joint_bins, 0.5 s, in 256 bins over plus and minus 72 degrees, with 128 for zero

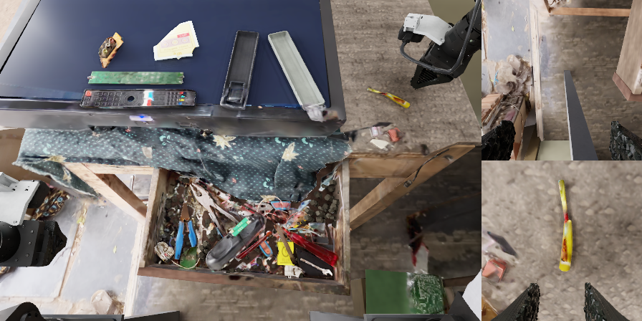R joints -10 135 128 -79 -9 -63, 471 -366 90, 9 14 -99, 80 -60 -2, 33. L joints 19 54 29 -54 4 20, 154 349 42, 20 -1 -98, -3 -100 1, 65. Camera 59 -2 550, 44 1 -90, 0 -100 -1

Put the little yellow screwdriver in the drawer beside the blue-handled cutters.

129 132 114 146 128 131 92 128 128 128 127 128 128 179
